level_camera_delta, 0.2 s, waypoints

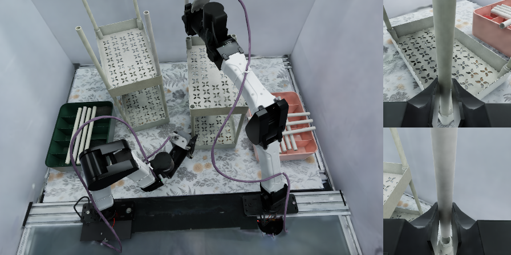R -31 524 748, -48 0 88, 88 0 48, 13. L -11 811 426, 53 -6 85, 85 0 -53, 15. Camera 929, -2 87 49, 100 2 0

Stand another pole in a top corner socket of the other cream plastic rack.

R501497499501500501487 L500500500500500500485
